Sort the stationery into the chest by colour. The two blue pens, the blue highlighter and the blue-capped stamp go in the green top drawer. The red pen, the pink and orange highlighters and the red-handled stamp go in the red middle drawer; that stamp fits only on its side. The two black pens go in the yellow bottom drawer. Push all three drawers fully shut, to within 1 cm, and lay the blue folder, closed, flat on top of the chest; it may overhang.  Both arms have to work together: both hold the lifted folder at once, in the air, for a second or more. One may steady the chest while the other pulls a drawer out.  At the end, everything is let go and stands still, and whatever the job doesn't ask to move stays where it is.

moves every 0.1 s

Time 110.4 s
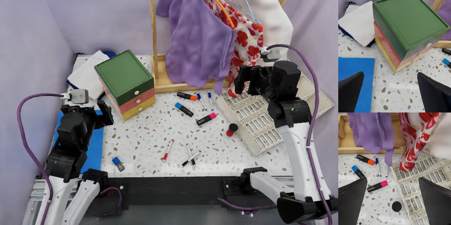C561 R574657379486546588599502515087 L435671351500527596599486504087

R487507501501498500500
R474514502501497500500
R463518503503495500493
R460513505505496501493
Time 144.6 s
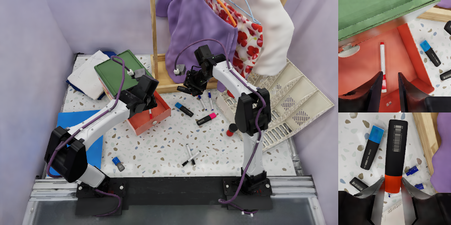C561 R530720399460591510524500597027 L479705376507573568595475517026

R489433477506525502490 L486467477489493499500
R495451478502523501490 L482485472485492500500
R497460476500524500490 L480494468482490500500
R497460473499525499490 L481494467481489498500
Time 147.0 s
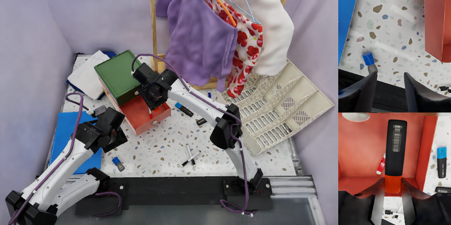C561 R486707373477593529578499563026 L449710329495590543586482547045

R502524503501503494490 L488537471477491497500
R501521503502502495490 L491531474480493497500
R498512505503502497490 L496522479486496497500
R499507504504502497490 L497518481488498498500
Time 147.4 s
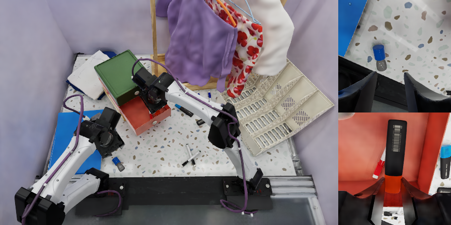C561 R487713373481595527578498563026 L446718323493596527581489558045

R499505504504502498490 L497516482489499498500
R500504503504502498490 L495517482488498499500
R500505503504502497490 L495516483489499499500
R501504503504502497490 L497514484490500499500
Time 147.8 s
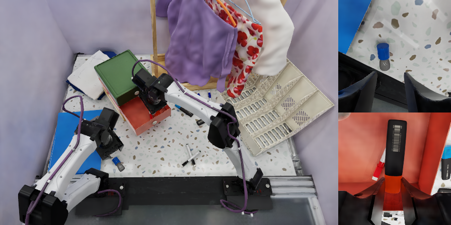C561 R487715373482595526578498563026 L444721321493598521578493562045

R501503503504502498490 L497513484491500499500
R501503503504502497490 L497514484490500499500
R501504503504502497490 L497514484490500499500
R502502502504502497490 L498511486492501499500
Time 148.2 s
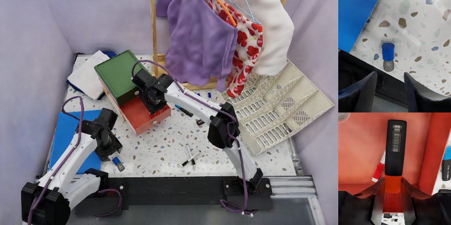C561 R487715373482595527578498563026 L443723319492599515576496565045

R502502502504502497490 L500508488494502498500
R502502502504502497490 L501506490496503498500
R503502501503502497515 L501505491496503498500
R503502501503502497515 L501505491496502499500
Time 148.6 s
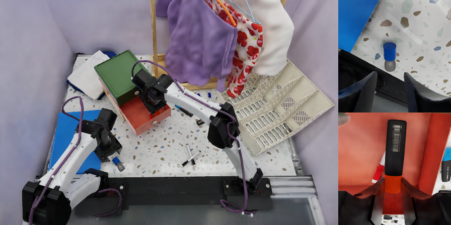C561 R486716374482594528578497562032 L443724319493599513576497565045

R503502500503502497514 L501505491496502499500
R503501499502501497500 L501504492497502499500
R503501498 L501503494
R503500497 L501501496
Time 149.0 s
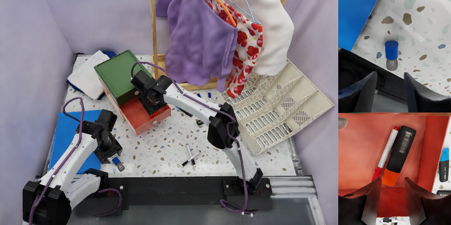C561 R486716375484594531579493561040 L443725317494599511577498564045

R503500496 L500500498
R502500496
R502500496
R502500496
R502500496
R502500497
